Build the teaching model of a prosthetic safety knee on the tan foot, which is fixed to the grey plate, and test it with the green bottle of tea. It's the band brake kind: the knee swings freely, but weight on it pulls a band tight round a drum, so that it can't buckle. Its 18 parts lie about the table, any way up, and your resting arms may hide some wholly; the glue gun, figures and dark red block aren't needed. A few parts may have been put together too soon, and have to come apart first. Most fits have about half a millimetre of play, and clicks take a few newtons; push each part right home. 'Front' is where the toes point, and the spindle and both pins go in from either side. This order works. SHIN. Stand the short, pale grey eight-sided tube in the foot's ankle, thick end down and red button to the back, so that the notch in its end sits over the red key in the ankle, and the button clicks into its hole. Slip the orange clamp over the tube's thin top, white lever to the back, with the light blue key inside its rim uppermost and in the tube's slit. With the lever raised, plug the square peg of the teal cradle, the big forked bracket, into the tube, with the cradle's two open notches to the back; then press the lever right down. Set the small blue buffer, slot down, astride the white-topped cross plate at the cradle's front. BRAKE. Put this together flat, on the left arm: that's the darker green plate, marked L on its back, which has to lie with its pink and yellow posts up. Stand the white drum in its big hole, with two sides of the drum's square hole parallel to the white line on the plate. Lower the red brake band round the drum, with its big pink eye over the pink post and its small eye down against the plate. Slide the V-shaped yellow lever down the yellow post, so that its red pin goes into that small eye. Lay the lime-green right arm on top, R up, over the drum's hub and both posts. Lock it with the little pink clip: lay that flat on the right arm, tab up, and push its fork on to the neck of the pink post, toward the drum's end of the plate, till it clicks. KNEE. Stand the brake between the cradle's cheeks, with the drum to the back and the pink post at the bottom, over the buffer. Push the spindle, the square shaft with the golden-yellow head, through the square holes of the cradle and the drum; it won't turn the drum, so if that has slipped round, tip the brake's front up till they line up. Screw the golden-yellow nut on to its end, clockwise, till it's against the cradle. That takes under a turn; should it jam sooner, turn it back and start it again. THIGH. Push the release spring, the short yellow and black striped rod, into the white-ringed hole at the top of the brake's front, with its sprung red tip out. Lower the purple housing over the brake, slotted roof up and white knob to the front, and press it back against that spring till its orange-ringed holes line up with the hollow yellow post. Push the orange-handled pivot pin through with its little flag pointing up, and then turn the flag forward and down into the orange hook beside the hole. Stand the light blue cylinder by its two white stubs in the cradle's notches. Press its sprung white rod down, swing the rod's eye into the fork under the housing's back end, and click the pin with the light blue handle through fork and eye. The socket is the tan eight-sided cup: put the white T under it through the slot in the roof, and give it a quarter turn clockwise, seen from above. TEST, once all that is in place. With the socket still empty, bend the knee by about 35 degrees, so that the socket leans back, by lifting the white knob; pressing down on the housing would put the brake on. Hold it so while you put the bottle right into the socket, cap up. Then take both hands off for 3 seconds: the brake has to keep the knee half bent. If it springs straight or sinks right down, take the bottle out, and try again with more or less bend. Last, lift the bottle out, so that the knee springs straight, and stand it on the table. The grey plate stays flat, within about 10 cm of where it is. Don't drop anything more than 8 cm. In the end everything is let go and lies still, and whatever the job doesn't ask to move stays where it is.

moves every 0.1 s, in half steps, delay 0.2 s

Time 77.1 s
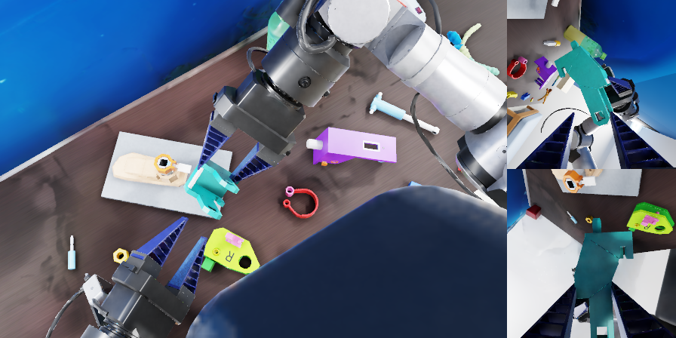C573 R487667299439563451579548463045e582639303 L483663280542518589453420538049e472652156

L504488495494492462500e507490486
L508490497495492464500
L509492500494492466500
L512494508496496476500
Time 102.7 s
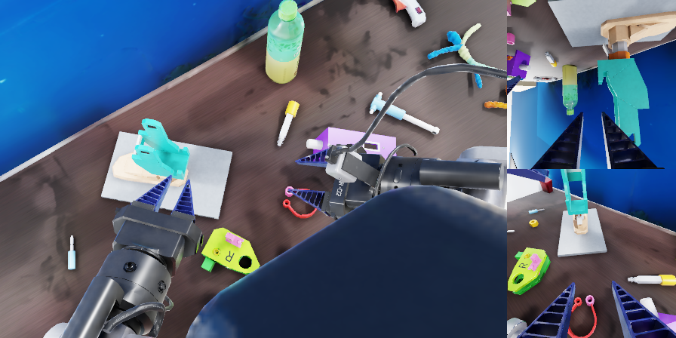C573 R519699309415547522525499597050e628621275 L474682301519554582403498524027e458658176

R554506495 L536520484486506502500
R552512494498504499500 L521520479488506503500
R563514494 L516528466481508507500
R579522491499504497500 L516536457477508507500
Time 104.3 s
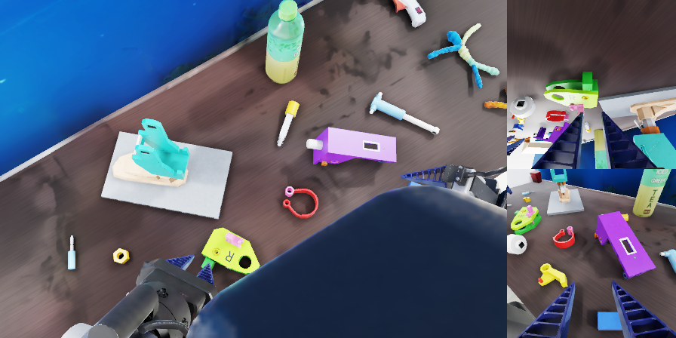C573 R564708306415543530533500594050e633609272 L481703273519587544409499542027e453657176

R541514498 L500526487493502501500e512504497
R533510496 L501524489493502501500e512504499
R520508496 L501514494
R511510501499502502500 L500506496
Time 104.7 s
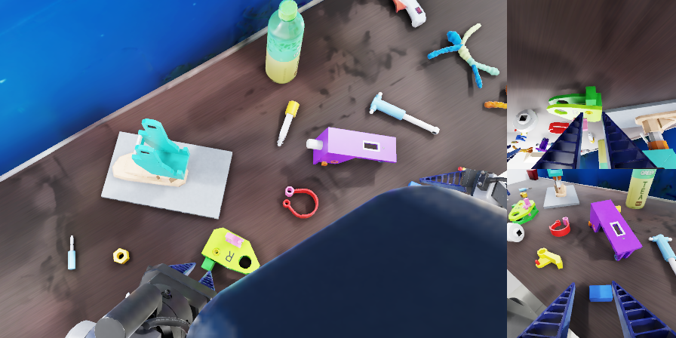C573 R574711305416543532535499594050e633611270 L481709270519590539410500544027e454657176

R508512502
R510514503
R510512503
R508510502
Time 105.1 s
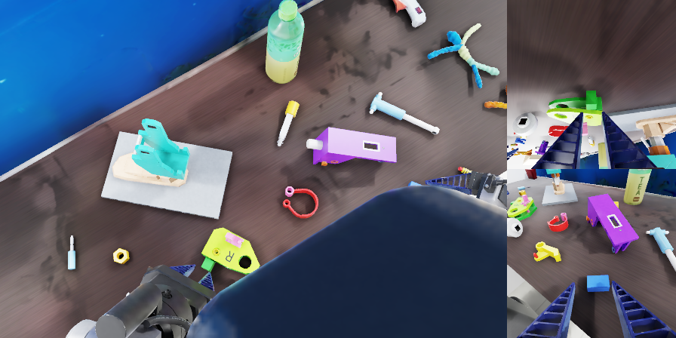C573 R576713305416543533536500593050e632614270 L480710269519591538410500544027e455657176

R506510501
R506510501500502500500
R506508501
R503504499
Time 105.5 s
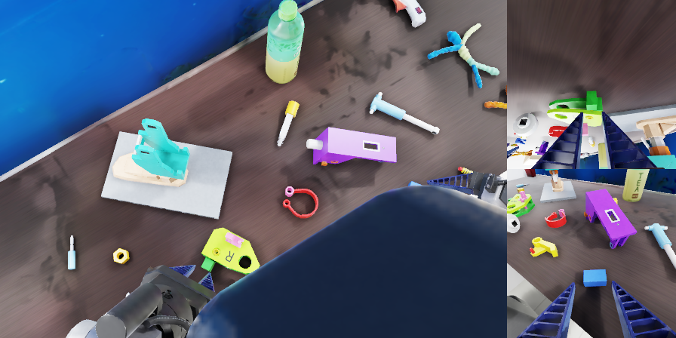C573 R578715306416543533536500593050e632616269 L481710269519591538410500544027e455657176

hold
hold
hold
R492506503501500503500
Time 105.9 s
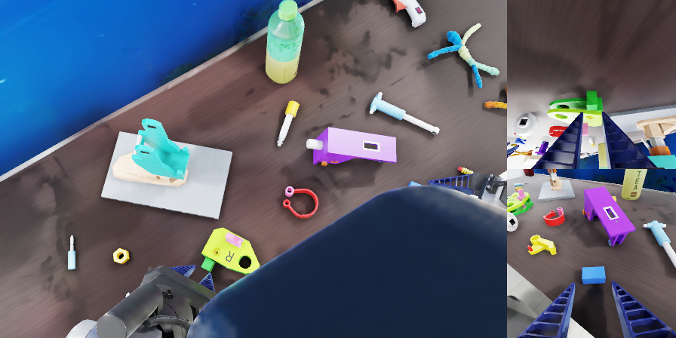C573 R579716306416543534537500593050e631617269 L481710269519591538410500544027e455658176

R486510507
R488508507501498503500
R496504505
R494504504
R492506503
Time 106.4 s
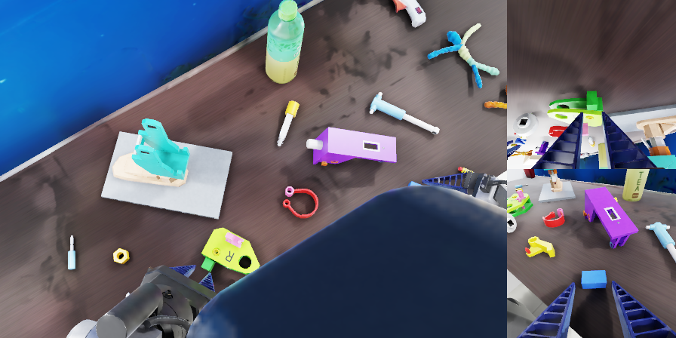C573 R576717307415541533536500593050e630619269 L481710269519591538410500544027e455658176

R489506504
R489506504
R489506504
R495504502498500499460
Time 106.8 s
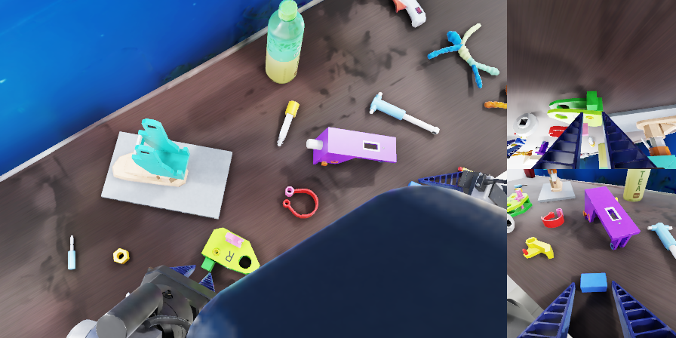C573 R575718307415541533536500593050e630620269 L481710269519591538410500544027e455658176

R500502500498500499460
R502500501500500500462
R502500501500500500468
R500500500500500500468
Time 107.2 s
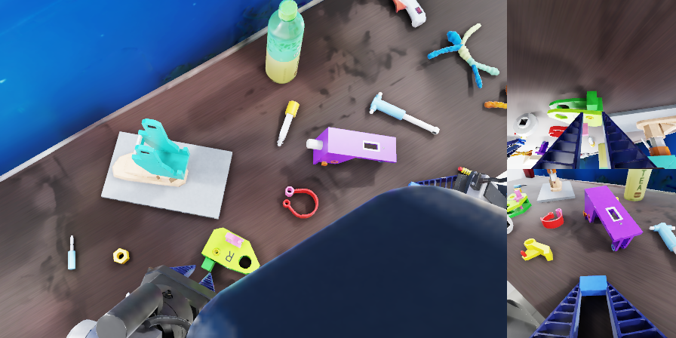C573 R573718308415541533536500593033e630621270 L481710269519591538410500544027e455658176

R500500500500500500468
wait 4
R500478500
R500458500498502499490
R501460503491506491490
R498474499485508486490
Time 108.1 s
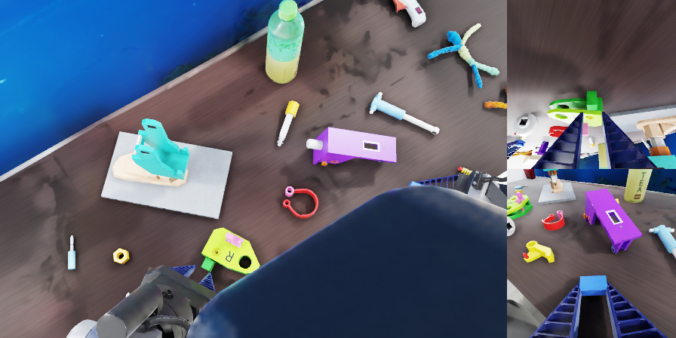C573 R573717308415541533536500593033e630619270 L481710269519591538410500544027e455658176

R496486498480510482490
R498496499477514478490
R496496500475514477490
R495496497473514478490
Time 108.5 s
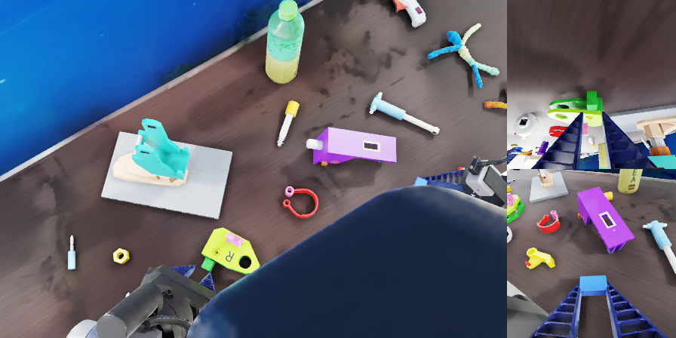C573 R574712308423555533544506590033e633604274 L481710269519591538410500544027e455658176

R495496497475514479490
R496498498475514477490
R496498498475514477490
R496496500475514477490
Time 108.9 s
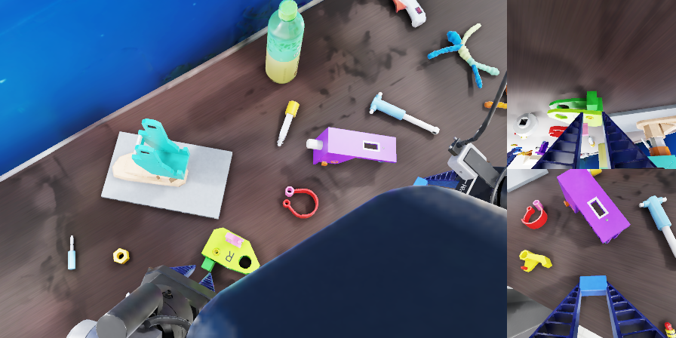C573 R574712308436571530554514583033e633595278 L481710269519591538410500544027e455658176

R495496502475514479490
R493494505475514479490e507522481
R495494506477514478490
R492494507477514478490
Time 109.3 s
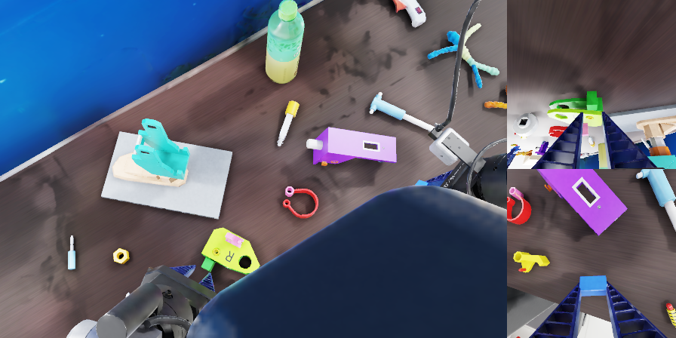C573 R575713307455587519567519572033e635594274 L481710269519591538410500544027e455658176

R494498504477514478490
R494498504475512477490
R497498501475514477490
R498498508476514475490
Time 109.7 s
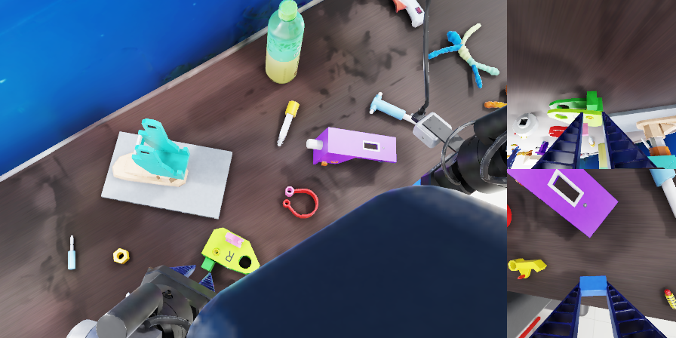C573 R575713307472596506577519561033e632600278 L481710269519591538410500544027e455658176

R496500503475514477490
R494498504475514479490
R496500503475514477490
R498500504475514477490
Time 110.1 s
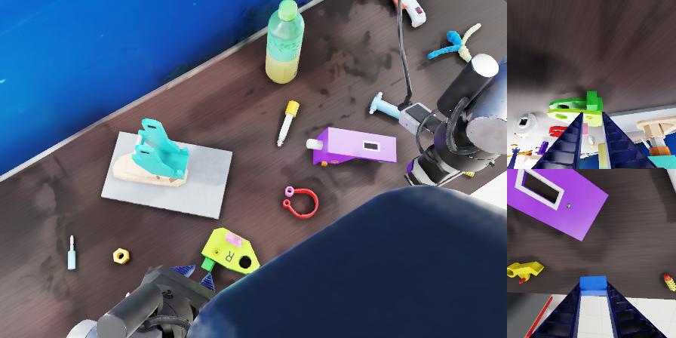C573 R575712307489599490586514549033e626608287 L481710269519591538410500544027e455658176

R497500501474516476490
R496498503474516476490
R496504503478514481490
R499512502482512482490
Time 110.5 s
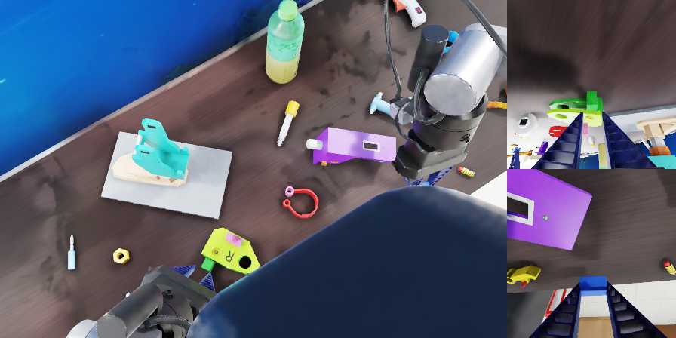C573 R575712307504596472593507537033e617618295 L481710269519591538410500544027e455658176

R501518498488508488490
R497518501495504496490
R500514500
R498512499
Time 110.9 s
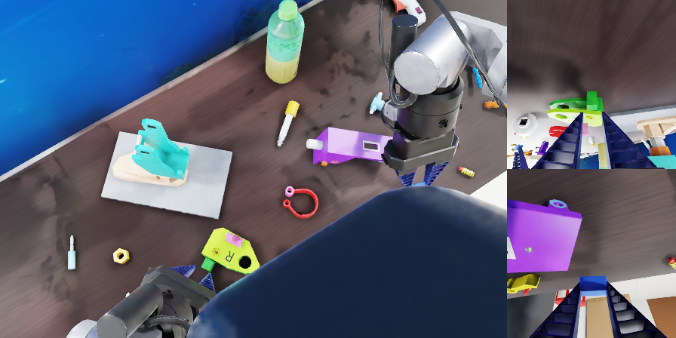C573 R575714308511592462595501531033e608624300 L481710269519591538410500544027e455658176

R498512499498500499490e490496511
R500514500e489494513
R504512502
R503506499
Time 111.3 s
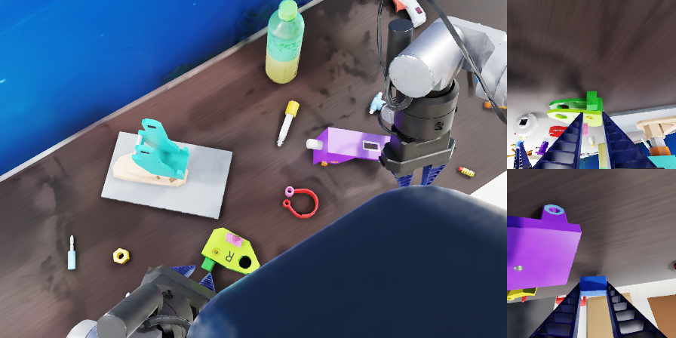C573 R575718307512591461595500530033e607625300 L481710269519591538410500544027e455658176

hold
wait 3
R498504499
R498504499
R500504500
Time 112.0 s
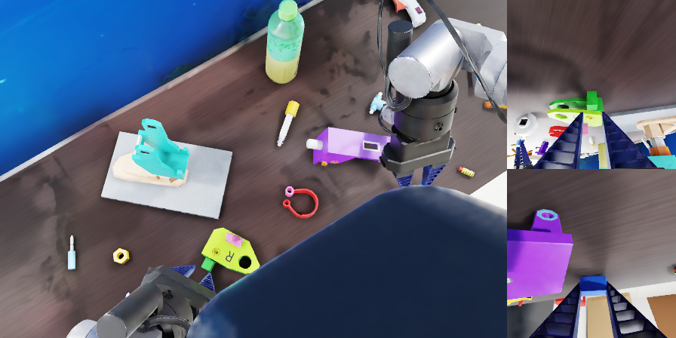C573 R575719308512591461595500530033e606625301 L481710269519591538410500544027e455658176

R499504502
R499506502
R499506502
R500500500
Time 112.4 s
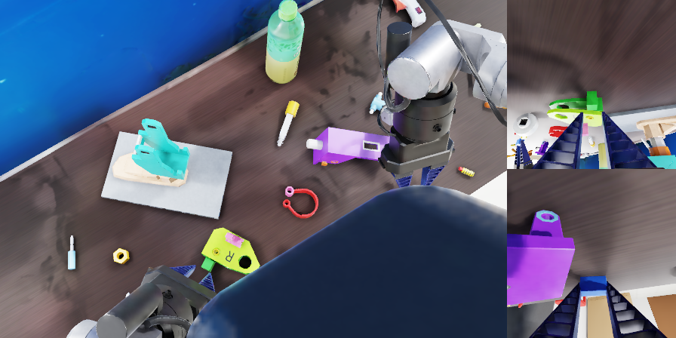C573 R575719307512591460595500530033e606626301 L481710269519591538410500544027e455658176

hold
R500498500
hold
hold
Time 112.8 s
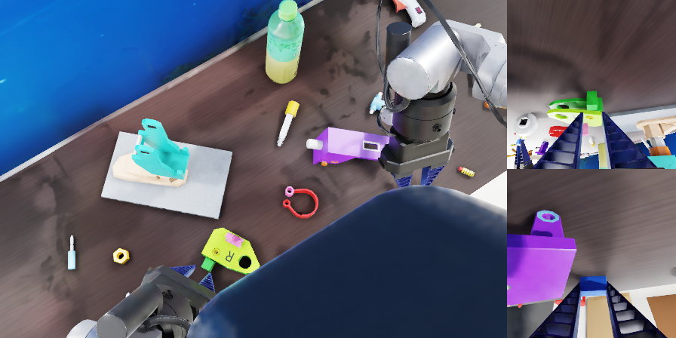C573 R575719307512591460595500530033e606626301 L481710269519591538410500544027e455658176

R502500501500500500518
R502500501500500500518
R502500501500500500516
hold
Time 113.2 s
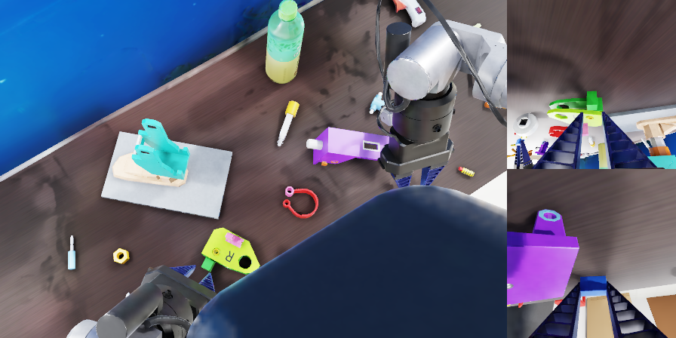C573 R575719307512591460595500530040e606626301 L481710269519591538410500544027e455658176

hold
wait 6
R498480508
R495460515
R494458517512500503500
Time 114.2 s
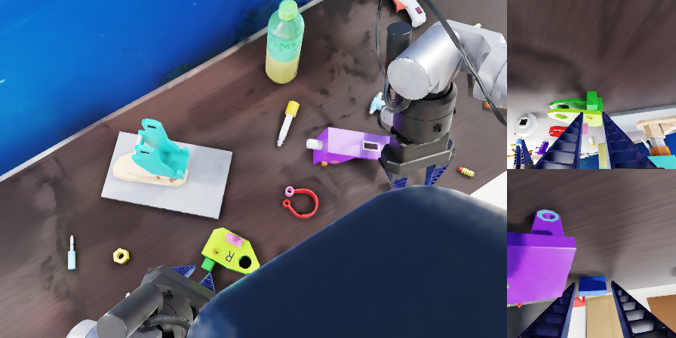C573 R575719307512591460595500530049e607625301 L481710269519591538410500544027e455658176

R496468509520500505500
R501478494525500508506
R500484491531498510505
R502484486533498509500
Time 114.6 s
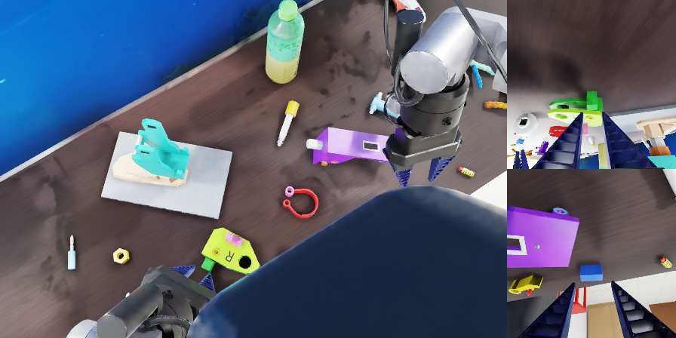C573 R575712310509595469596500529050e612618300 L481710269519591538410500544027e455658176

R501484483534498512500
R501486483532498511500
R502490481529498509500
R498500486519498507500
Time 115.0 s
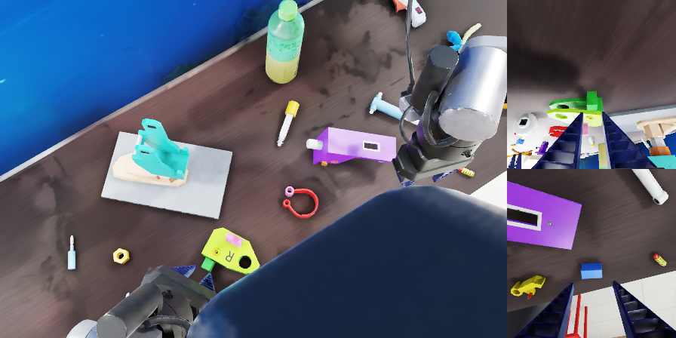C573 R575709309502600494596500529054e622606294 L481710269519591538410500544027e455658176

R499508488507498503500
R497512496505500503500
R498514495
R499514493504500502500
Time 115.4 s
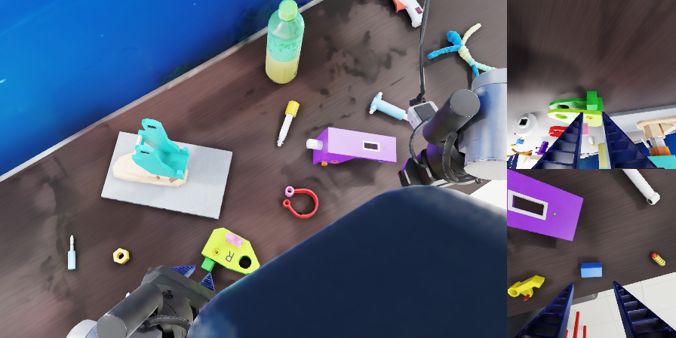C573 R575709308498600506595500530054e626601291 L481710269519591538410500544027e455658176

R499512497
R498508495
R497504496
hold
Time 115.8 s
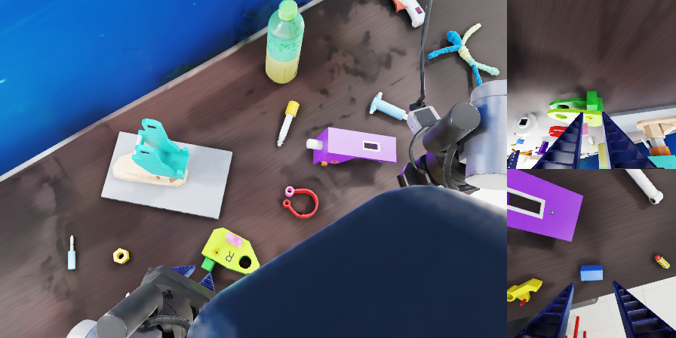C573 R575711307497600509595500530054e627603289 L481710269519591538410500544027e455658176

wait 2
R498510499502500501500
R498516499504500502500
R499516497
R500508496
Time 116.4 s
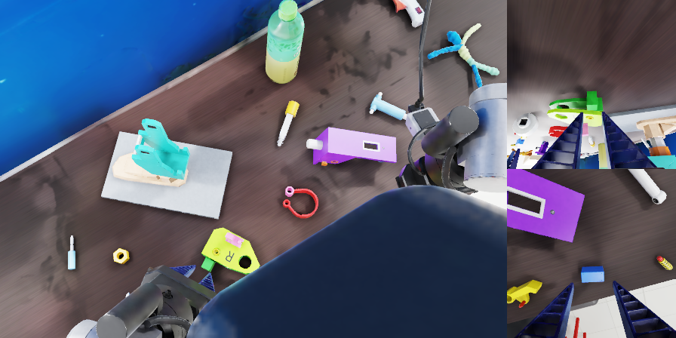C573 R575713307497599510595500530054e627604289 L481710269519591538410500544027e455658176

R498508499
R499510502
R499512502
R499512502503498499500
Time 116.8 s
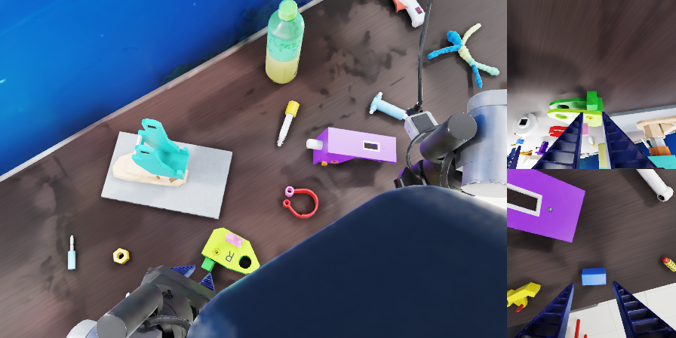C573 R575715307496599511595500530054e627606288 L481710269519591538410500544027e455658176

R500510500
R501504498500500500460
R502502501500500500460
R500500500500500500460
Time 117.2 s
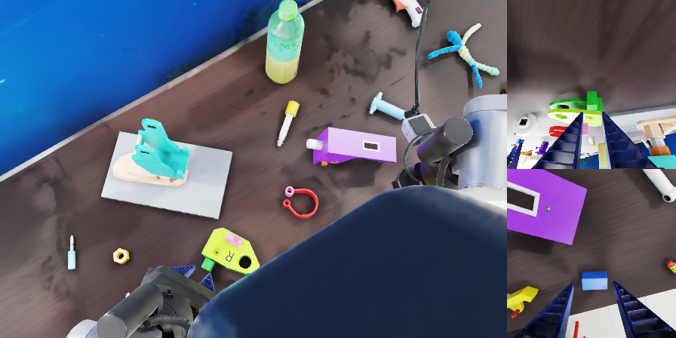C573 R574717307496599512595500531054e627608287 L481710269519591538410500544027e455658176

R500500500500500500468
R500500500500500500468
R500500500500500500468
hold
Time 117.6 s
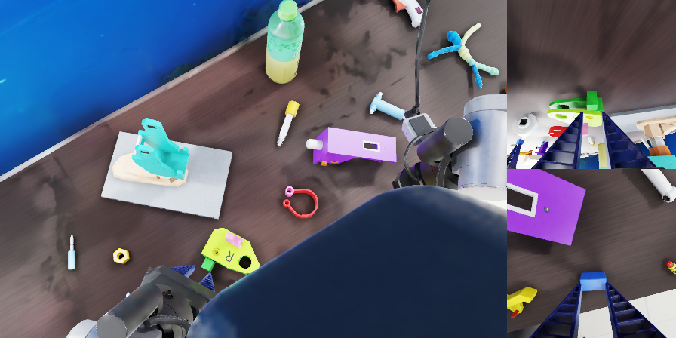C573 R575717307496599512595500531032e627608287 L481710269519591538410500544027e455658176

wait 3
R496476500
R491452500
R467442504501492498490
R443446504504484497490
R426454507505482498490
R428464503504484497490
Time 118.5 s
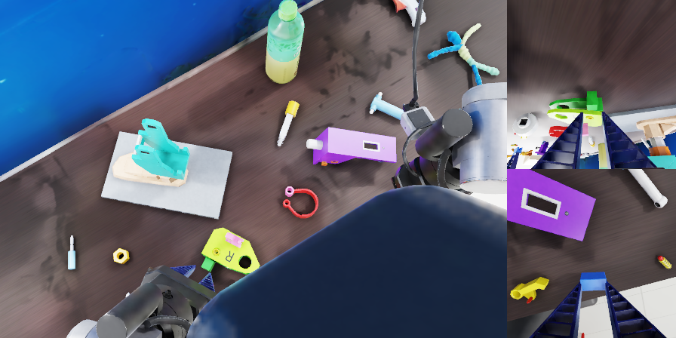C573 R573710307498599511595499532032e626604289 L481710269519591538410500544027e455658176

R427468505504484497490
R452480504503490499490
R453478502501490498490
R446474501502488496490
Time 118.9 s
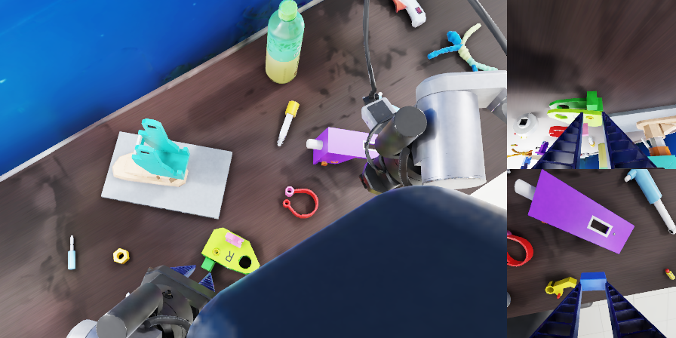C573 R557701309498599514590495544032e618615296 L481710269519591538410500544027e455658176

R428468507503484499490
R456480503503490499490
R455478505503490499490
R445474503502488496490e435500542
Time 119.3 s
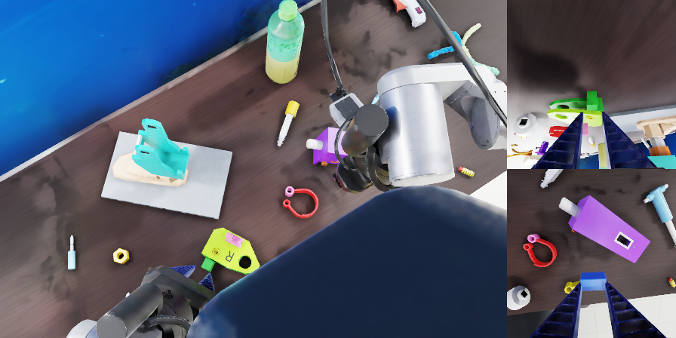C573 R548697309499599515586493550032e609621301 L481710269519591538410500544027e455658176

R429468506504484497490e420492551
R459480507504490497490
R456480503504490497490
R447474504503488495490e431484533
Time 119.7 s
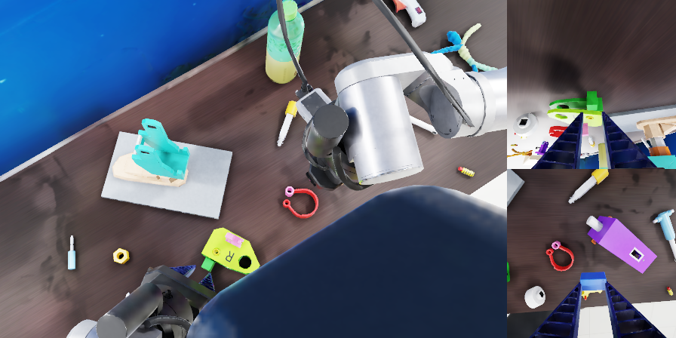C573 R537691310500599517581491557032e598622309 L481710269519591538410500544027e455658176

R429468504504484497490e419474539
R456478508504490497490
R458480504501490498490
R446474505502488496490e437470521
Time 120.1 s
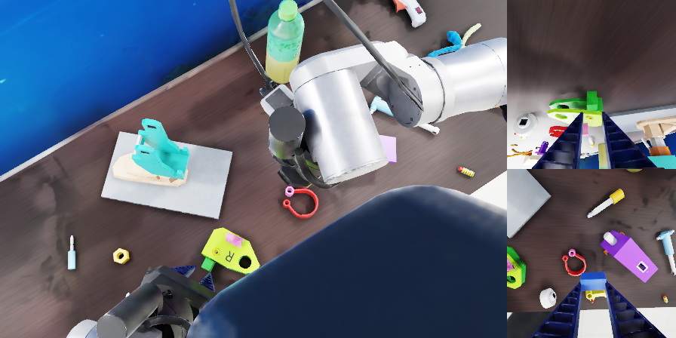C573 R526687310500598519576488564032e585619315 L481710269519591538410500544027e455658176

R431468505504484497490e423460523
R456478508505490498490
R458480504504490497490
R446474505503488495490e438462510
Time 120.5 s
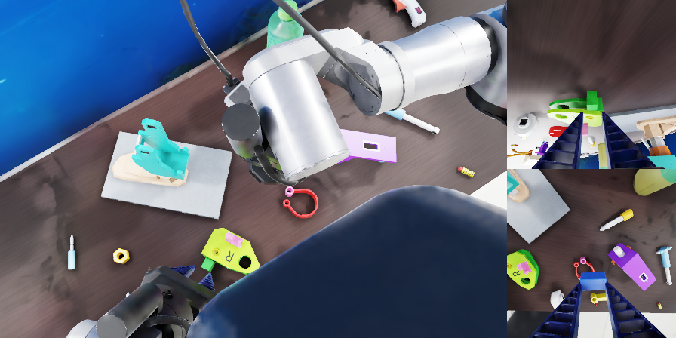C573 R515681311500598520569485570032e571614319 L481710269519591538410500544027e455658176

R431466505504484497490e427450509
R456478508504490497490
R458480504502490496490
R445474505502488496490e444458497
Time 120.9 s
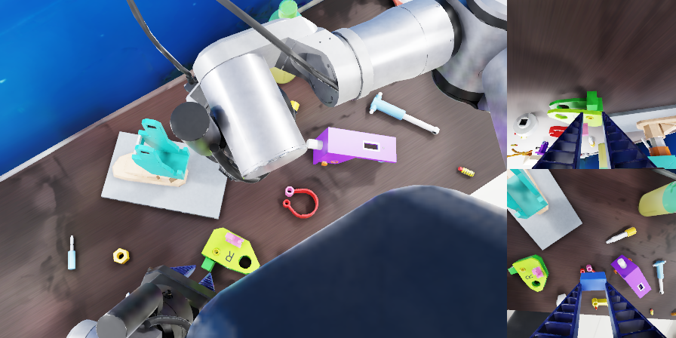C573 R504676312501597522563482576032e559608320 L481710269519591538410500544027e455658176

R431468505504486497490e435446493
R456478508505490498490
R458480504504490497490
R446474505502488496490
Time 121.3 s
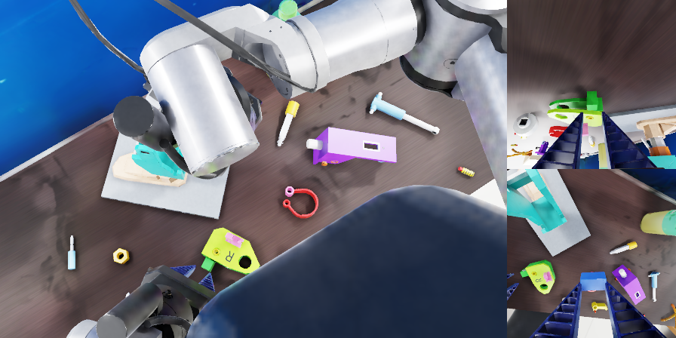C573 R494671312501597524555480581032e549601319 L481710269519591538410500544027e455658176

R433466506504486497490e440448478
R458478504503492499490e462446486
R456478508505492498490
R447474508504488495490
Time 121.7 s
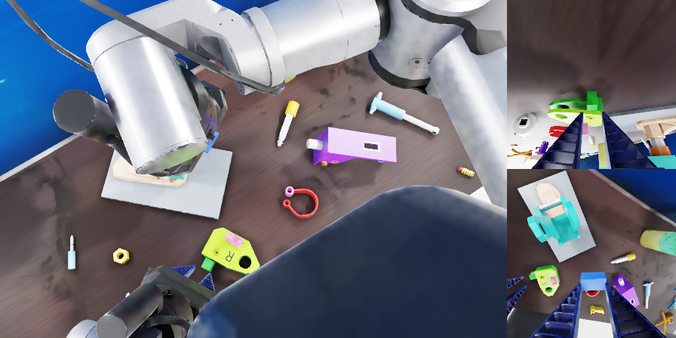C573 R484667313501597525548478585032e540596316 L481710269519591538410500544027e455658176

R433466506504486497490
R458478504501492498490e464466474
R457478502501492498490e463464471
R446472510504488495490
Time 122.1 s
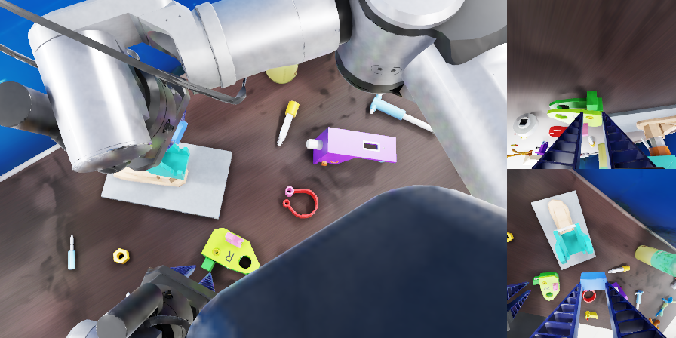C573 R474662314500596528540475588032e531590311 L481710269519591538410500544027e455658176

R433468506504486497490
R457478506504492497490
R457478506503492499490
R445476505502488496490e451484441
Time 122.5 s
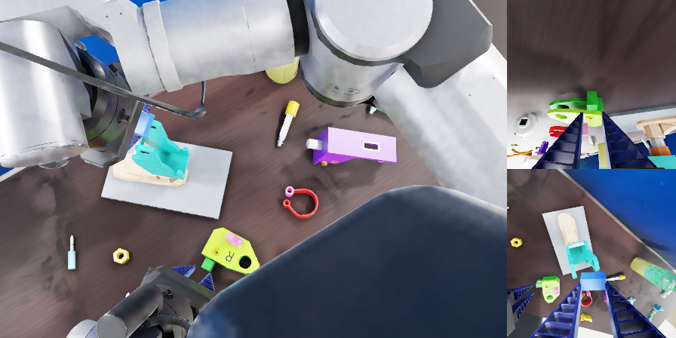C573 R463657314500596528531473591032e522585304 L481710269519591538410500544027e455658176

R440474505503488499490e445486429
R458502509499490502490
R477532507490490502490
R502558501485492504490
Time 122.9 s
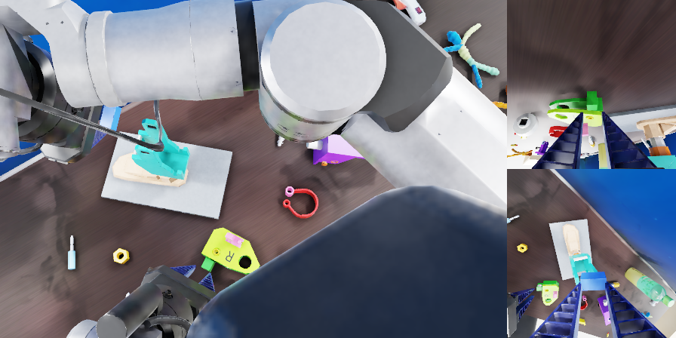C573 R452653315499596530522472593032e513583293 L481710269519591538410500544027e455658176

R516562499487496505490
R521558499489498504490
R512544497492498503490
R513534502495498502490
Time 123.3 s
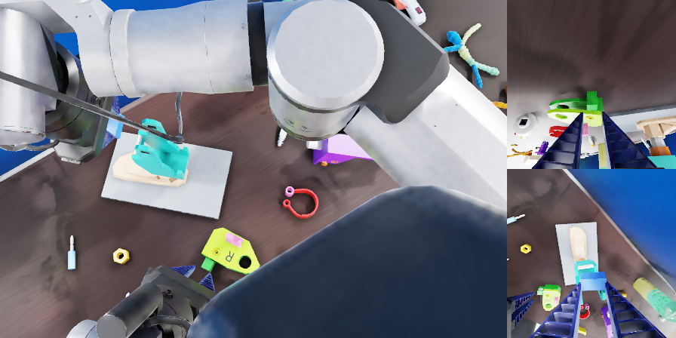C573 R452663315495598521518480596032e515588297 L481710269519591538410500544027e455658176

R508528502
R508526502497500501490
R505522503
R505516504
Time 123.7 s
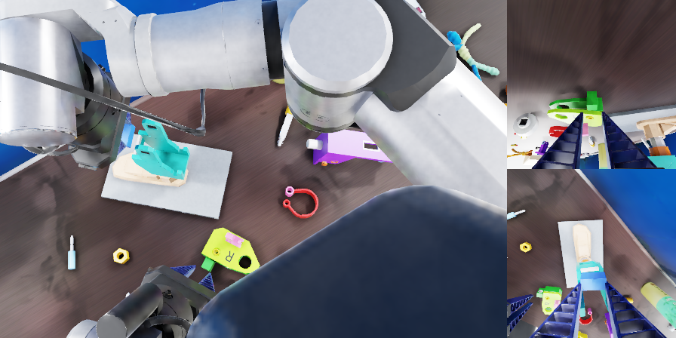C573 R454670315493598517517484597032e518591300 L481710269519591538410500544027e455658176

R504514502
R504512502499500502490
R505512503
R505512504
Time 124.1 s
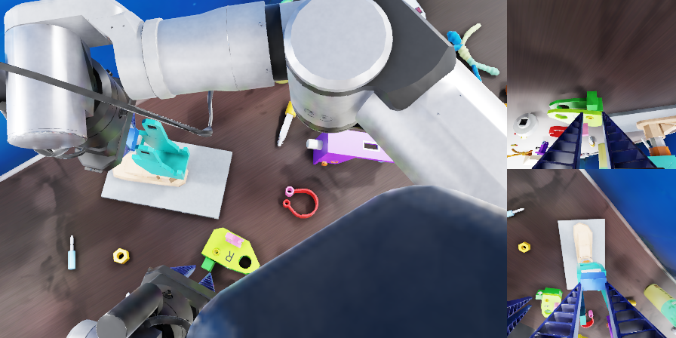C573 R454673315493598517517485597032e519593301 L481710269519591538410500544027e455658176

R504510502
R501506503
hold
hold
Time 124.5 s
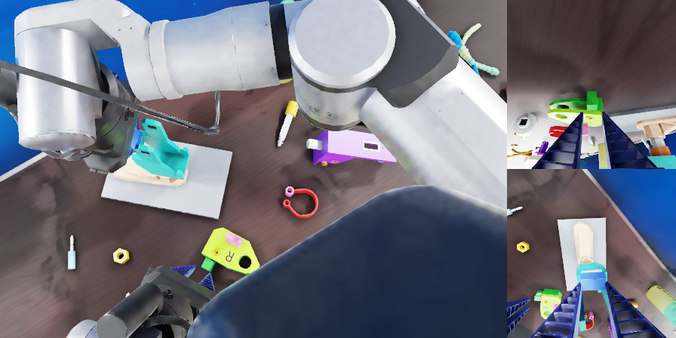C573 R455675315492598516517486598032e520594302 L481710269519591538410500544027e455658176

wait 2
R502502501
R502504501498498499490
R502506501
R500506500
R499506497
R499506497
